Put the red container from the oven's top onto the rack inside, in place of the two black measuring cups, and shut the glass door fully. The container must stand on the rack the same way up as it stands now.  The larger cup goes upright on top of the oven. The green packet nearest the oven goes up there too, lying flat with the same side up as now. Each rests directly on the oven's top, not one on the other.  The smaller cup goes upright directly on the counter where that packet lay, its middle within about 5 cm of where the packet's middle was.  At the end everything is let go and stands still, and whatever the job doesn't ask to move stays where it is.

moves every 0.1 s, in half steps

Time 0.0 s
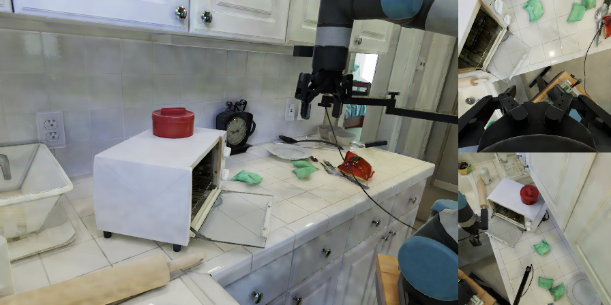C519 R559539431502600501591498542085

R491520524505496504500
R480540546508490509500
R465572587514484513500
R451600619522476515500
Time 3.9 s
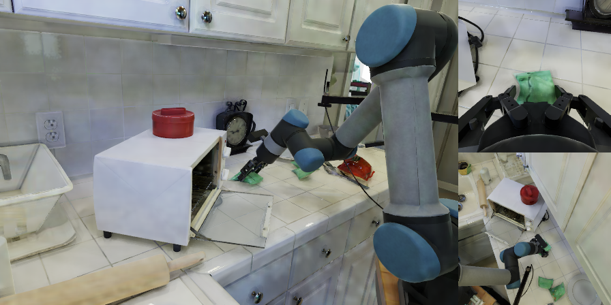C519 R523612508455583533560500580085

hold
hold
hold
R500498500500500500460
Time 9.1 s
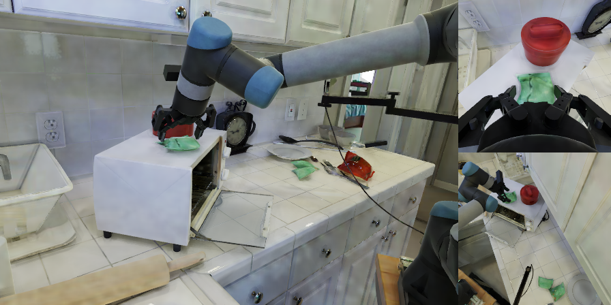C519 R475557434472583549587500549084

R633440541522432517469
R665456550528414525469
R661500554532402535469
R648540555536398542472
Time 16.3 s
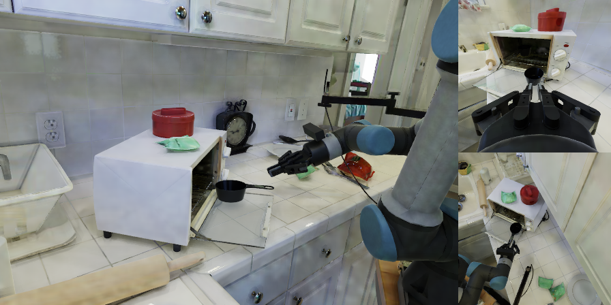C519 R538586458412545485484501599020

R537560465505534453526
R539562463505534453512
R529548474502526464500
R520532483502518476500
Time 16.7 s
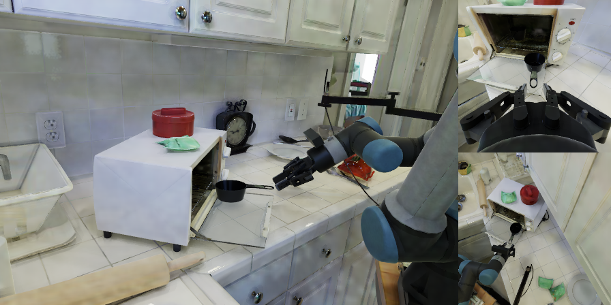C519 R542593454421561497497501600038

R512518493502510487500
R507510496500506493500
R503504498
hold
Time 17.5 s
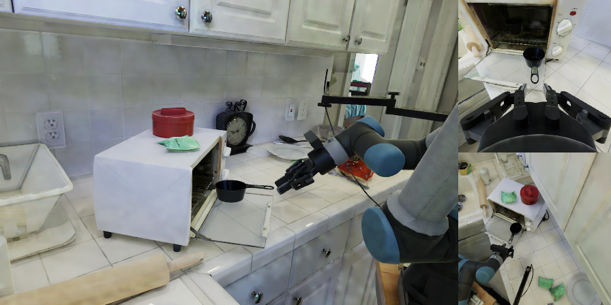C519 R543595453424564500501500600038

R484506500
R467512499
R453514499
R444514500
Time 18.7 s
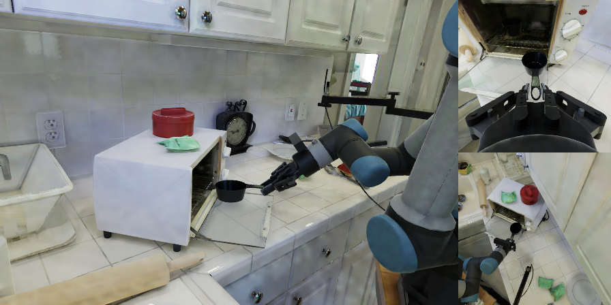C519 R533597453423564501501500600023

R499500503500500500473
R499500503500500500480
R501500502500500500480
R500500500500500500480
hold
R504482502
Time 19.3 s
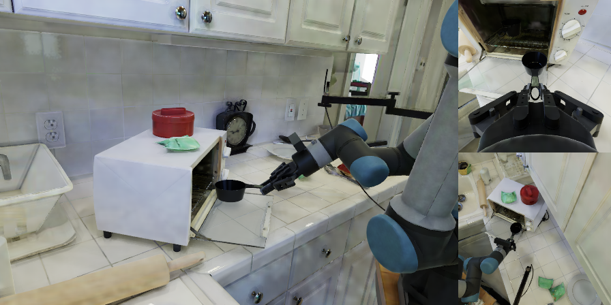C519 R532597453423564501501500600020

R505462504
R523452524
R539448542
R565456571501502502490
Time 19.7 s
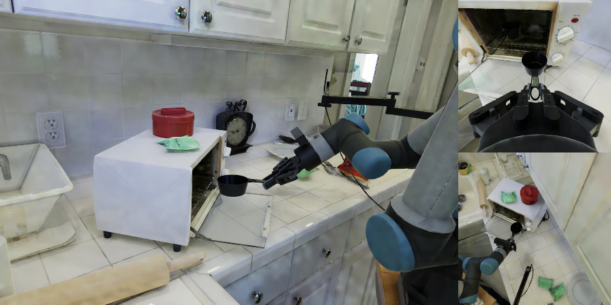C519 R535593455424565500501501600020

R586466596
R586480616501512502490
R578492630501520502490
R551508635501534502490
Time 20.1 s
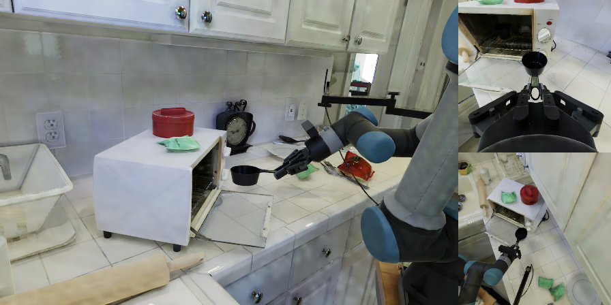C519 R544590468423564504505500600020

R525520638500546500490
R498532635500556500490
R475540632500562500490
R464548618500562500490
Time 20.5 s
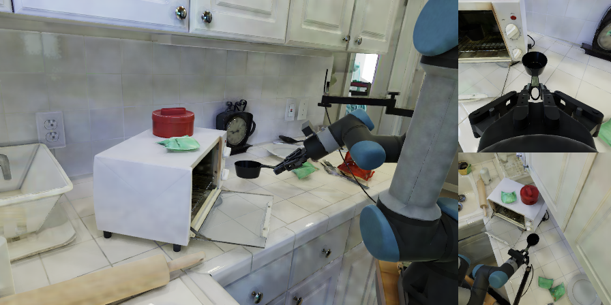C519 R546593483426565517523500597020

R459554605501558502490
R465554578501546502490
R474554555501534502490
R482554533501522502490
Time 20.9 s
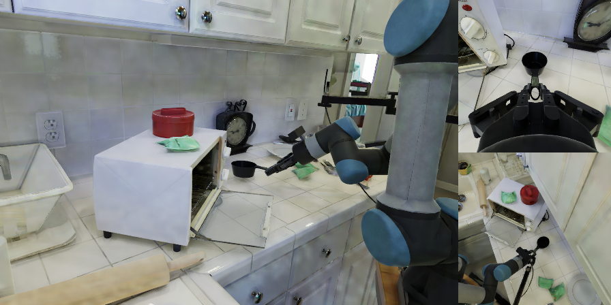C519 R541599495431565533544500590020

R490554519501512502490
R494540510501506502490
R498528504
R498516501500502500518
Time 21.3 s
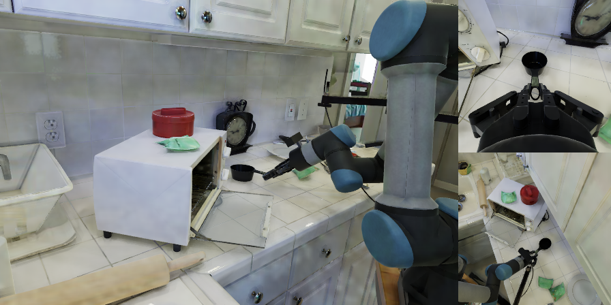C519 R540605498433564537548500587020

R499510498500500500518
R498506497499500498518
R500504496499500498518
R501504497499500498514
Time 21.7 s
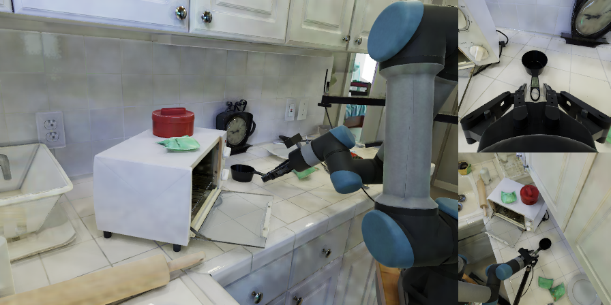C519 R540606498433564537549500587038

hold
hold
hold
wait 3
R514472492
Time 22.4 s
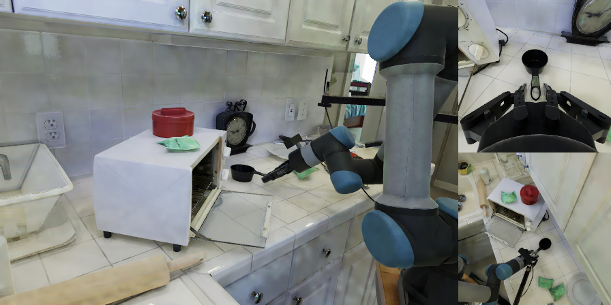C519 R540606497433565537549500587038

R529448483
R521430456501498502500
R508420430502498503500
R469420391501496506500
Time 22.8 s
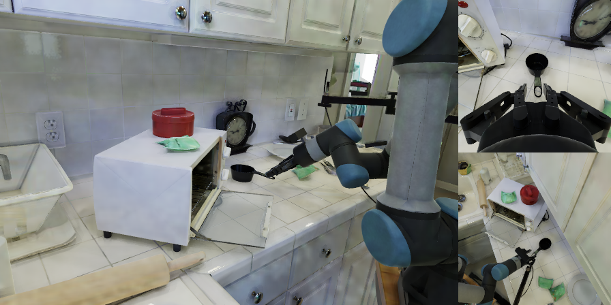C519 R542599493433564537548500588038

R435424360502494508500
R405430333503490510500
R386436316503486510500
R371444302505480509500
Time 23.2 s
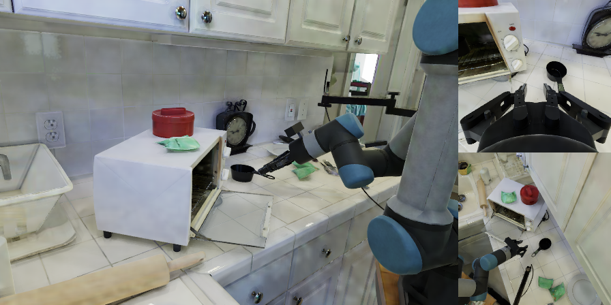C519 R532590474429562535545500589038

R360452295505474509500
R361464301505470509500
R363472309502468508500
R363482316502464508500
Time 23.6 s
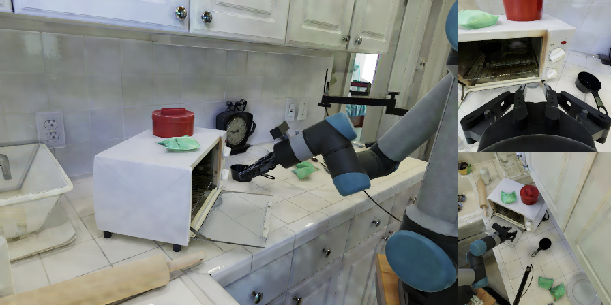C519 R516586450424559527534500594038

R363492320501460506500
R373498338501460506500
R382502353501462506500
R415504394500472504500
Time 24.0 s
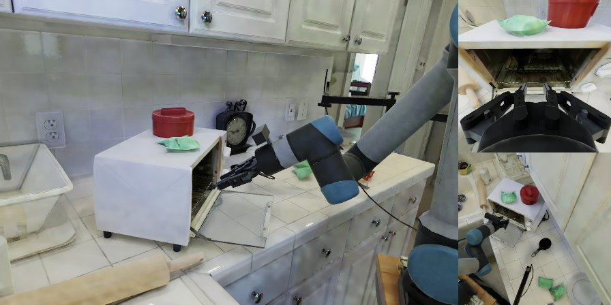C519 R500585431419557515518500598038

R444504431499482503500
R468502461501490502500
R483500482
R492500493
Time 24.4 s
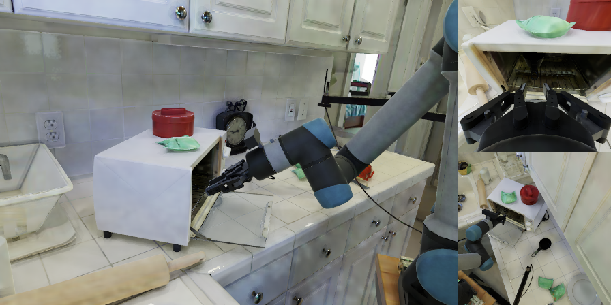C519 R496586424418556510512500599038

R495500499
hold
hold
hold
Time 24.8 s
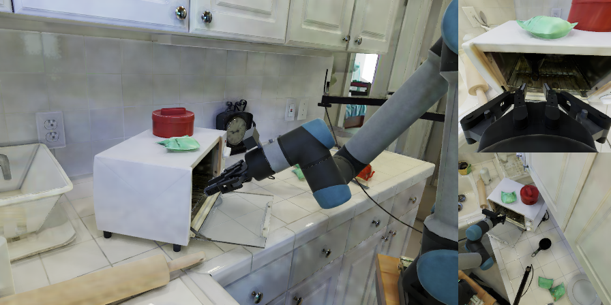C519 R495586424418556510512500599038

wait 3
R477506504
R455510506
R438514508
R426514508
R426512508
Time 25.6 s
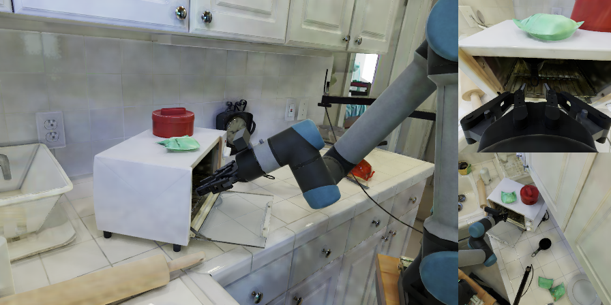C519 R490587425418556510512500599038

R428510507
R447508505
R464506502
R479504500500500500462
